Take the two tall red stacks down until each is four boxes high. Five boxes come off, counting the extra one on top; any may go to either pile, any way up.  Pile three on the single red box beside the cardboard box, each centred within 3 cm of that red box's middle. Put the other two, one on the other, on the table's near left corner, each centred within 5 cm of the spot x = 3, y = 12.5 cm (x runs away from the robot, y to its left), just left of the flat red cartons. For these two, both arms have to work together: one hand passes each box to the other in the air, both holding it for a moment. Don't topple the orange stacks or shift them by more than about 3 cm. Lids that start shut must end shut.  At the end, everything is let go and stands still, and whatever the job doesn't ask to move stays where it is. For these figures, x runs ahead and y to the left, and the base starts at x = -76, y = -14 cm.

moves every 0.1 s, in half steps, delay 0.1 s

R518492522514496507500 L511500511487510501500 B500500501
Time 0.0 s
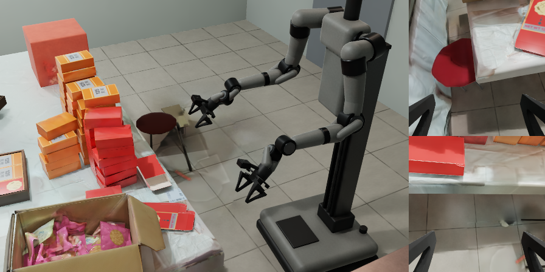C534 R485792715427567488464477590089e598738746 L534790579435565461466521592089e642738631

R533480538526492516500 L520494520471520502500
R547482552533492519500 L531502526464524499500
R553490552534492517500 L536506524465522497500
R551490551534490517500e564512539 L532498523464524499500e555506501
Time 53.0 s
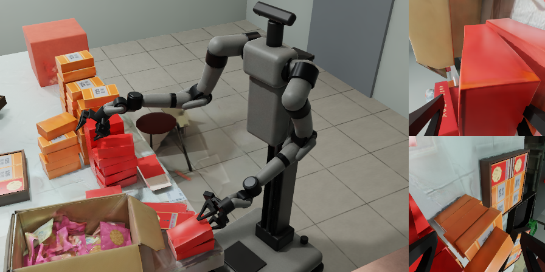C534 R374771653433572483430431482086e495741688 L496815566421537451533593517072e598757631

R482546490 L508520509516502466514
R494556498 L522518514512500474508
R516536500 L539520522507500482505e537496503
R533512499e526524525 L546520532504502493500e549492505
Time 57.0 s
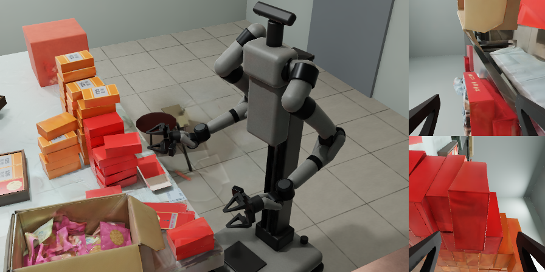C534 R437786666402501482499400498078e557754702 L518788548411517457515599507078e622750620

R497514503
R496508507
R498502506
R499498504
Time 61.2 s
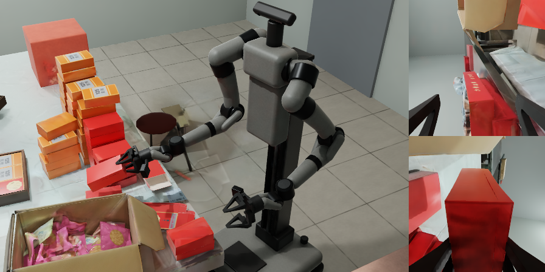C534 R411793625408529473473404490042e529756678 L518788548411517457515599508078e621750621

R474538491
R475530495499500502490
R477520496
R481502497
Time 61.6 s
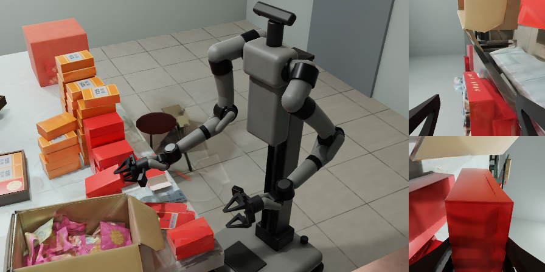C534 R408803624409531472471405489042e522754674 L518788548411517457515599508078e621750621

R484500497
R484504497
R483508499
R486506501
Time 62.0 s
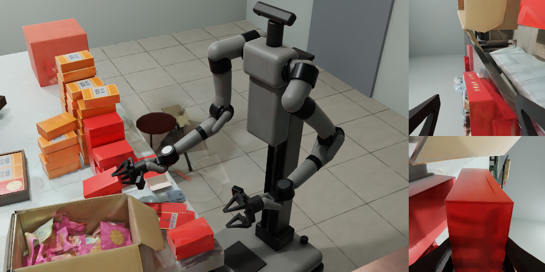C534 R407806623409530472472405490042e517752672 L518788548411517457515599508078e621750621

R487502500
R486500498
R484498497
R486496498
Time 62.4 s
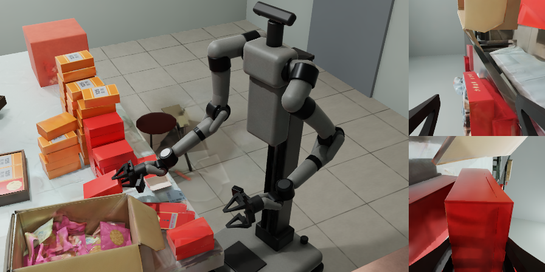C534 R406810623409531472471405489042e514750670 L518788548411517457515599508078e621750621

R488492498
R490490499
R492488501
R492490503
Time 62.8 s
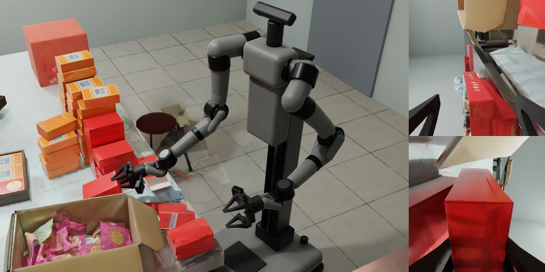C534 R405810622409530472472405489042e512749669 L518788548411517457515599508078e621750621

R492490503
R493492502
R494492500
R496494499
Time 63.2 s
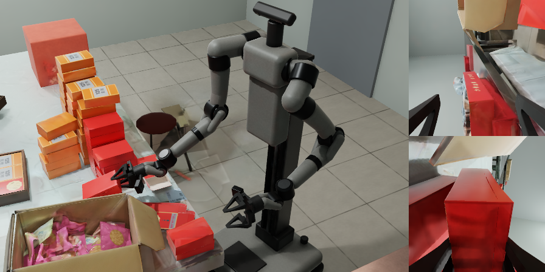C534 R405810623409530472472405490042e512749669 L518788548411517457515599508078e621750621

R497496500
hold
hold
hold
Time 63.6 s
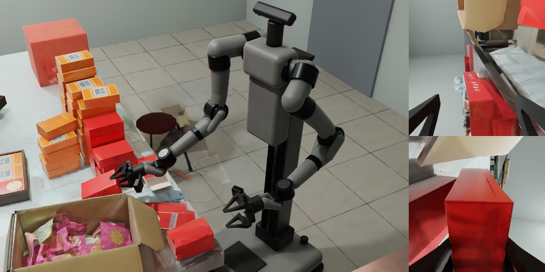C534 R404808622408529472473404491042e511749668 L518788548411517457515599508078e621750621

hold
R502504501
R502504501
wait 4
R496514505498502499490
R492528512498504499490
R490532512
R488526508502502501490
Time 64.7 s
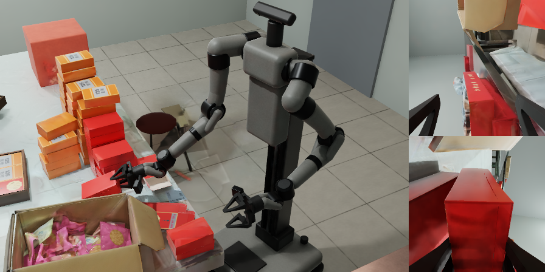C534 R404812625408528474473404492042e508747667 L518788548411517457515599508078e621750621

R489508501500502500519
R496508502501502498519
R499514502507500482531
R496522499511500465516 L500496500
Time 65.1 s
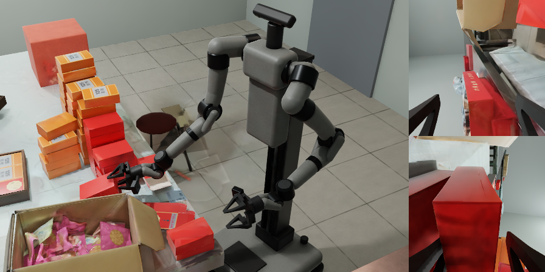C534 R401812625408530475471404493061e506747666 L518789548412517457516598507078e622752621

R497520495511498462520 L500496500
R495522496514498462514
R512516502512498474512
R528510508509498484506
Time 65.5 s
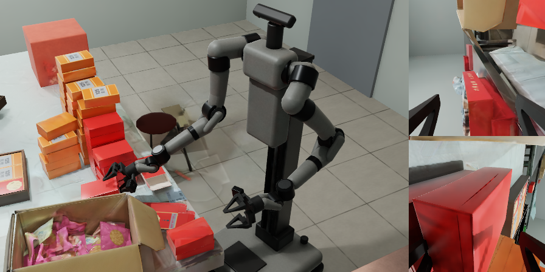C534 R400816624419554477448416488085e511751668 L518788548412517457515599508078e622752621

R545510509506498492500
R557522520507498495500
R551504517505498497500
R538476514
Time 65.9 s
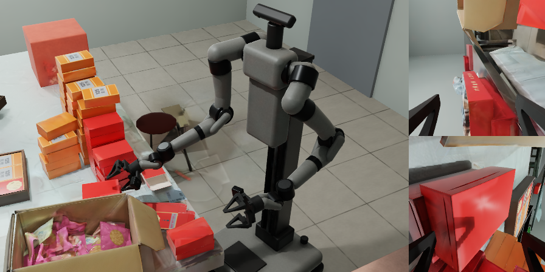C534 R407814626421557478445418486089e519755672 L518788548412517457515599508078e622752621

R525456508
R516446500
R513448503
R512446502
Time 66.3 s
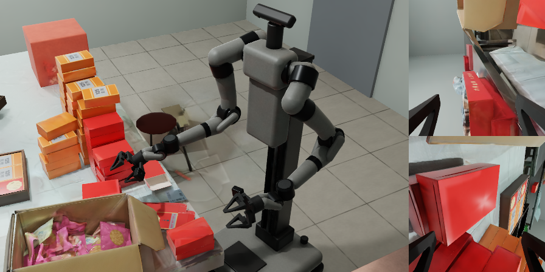C534 R410802627421557478445418486089e526757677 L518788548412517457515598508078e622752621

R515452505
R514448502e508504525
R513446500e502502525
R512448502
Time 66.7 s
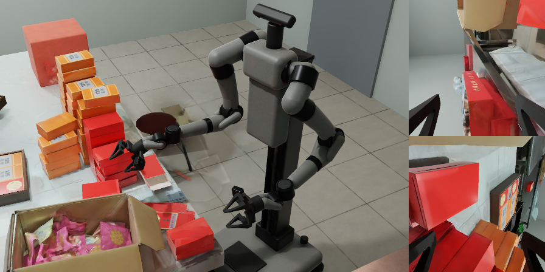C534 R411789627421557478445418486089e529758680 L518788548412517457515598508078e622752621

R512448502
R512446502
R512446502
R512446502
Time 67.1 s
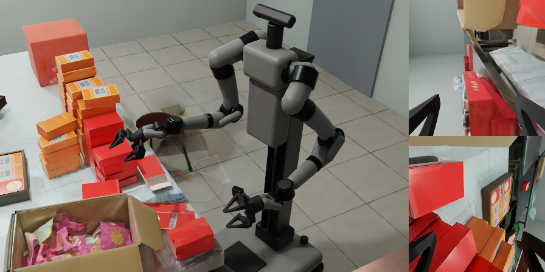C534 R412775628421557478445418485089e529758682 L518788548412517457515598508078e622752621

R510448503
R505446507
R495452522503502497500
R484456534
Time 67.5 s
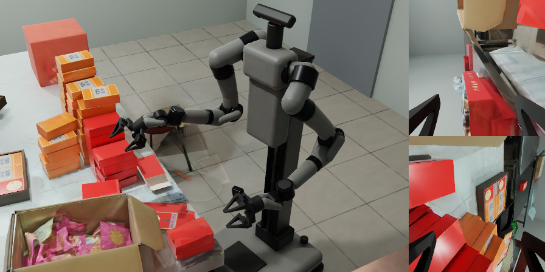C534 R413764629422558478444419485089e528758684 L518788548412517457515598508078e622752621

R471470549503506500500e474496525
R470486548e474494525
R467498554503504497500
R465504557504506495500
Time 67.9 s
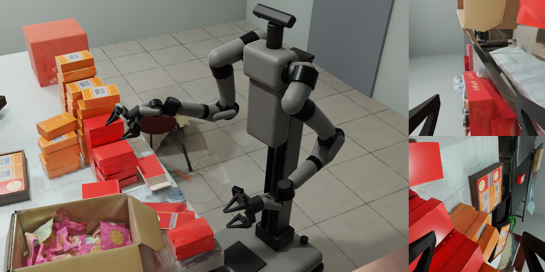C534 R408756639420557481444418487089e524757687 L518788548412517457515598508078e622752621

R466506549501504496500
R464510554501504496500
R465508557503506497500
R464506554503504497500
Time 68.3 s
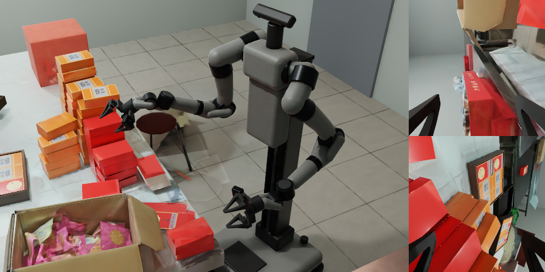C534 R400756651420558484442419490089e521756689 L518788548412517457515598508078e622752621

R464504551503504497500
R463504555503504497500
R464506551501504496500e473488522
R462504557501506498500
